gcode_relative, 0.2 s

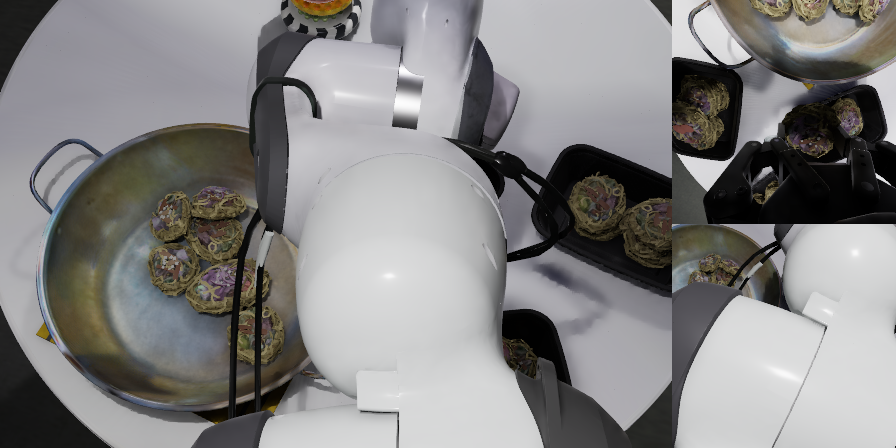R 566 -356 158, 1 2 -100, 98 -21 0, 59. Camera 141 -13 1105, 40 -25 -88, -53 -85 0

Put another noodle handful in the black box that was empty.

G91 G1 X-8.8 Y-22.6 Z-0.4 A-0.1 B0.1 C-0.4 S18.6
